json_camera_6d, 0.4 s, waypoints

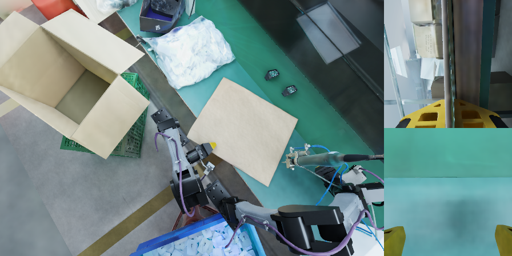R 573 205 764, 38 -11 92, 59 79 -15, 74. L 102 80 854, 88 -46 10, -1 19 98, 2. Camera 857, 0 -20 -98
{"right": {"position": [0.573, 0.205, 0.764], "rotation": [0.709, -0.602, -0.366, 0.594, 0.790, -0.150], "gripper": 0.074}, "left": {"position": [0.102, 0.080, 0.854], "rotation": [0.470, 0.867, -0.165, -0.014, 0.194, 0.981], "gripper": 0.002}}

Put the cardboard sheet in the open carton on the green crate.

{"right": {"position": [0.573, 0.205, 0.764], "rotation": [0.707, -0.603, -0.369, 0.594, 0.790, -0.152], "gripper": 0.074}, "left": {"position": [0.113, 0.069, 0.831], "rotation": [0.532, 0.837, -0.129, -0.026, 0.168, 0.985], "gripper": 0.000}}
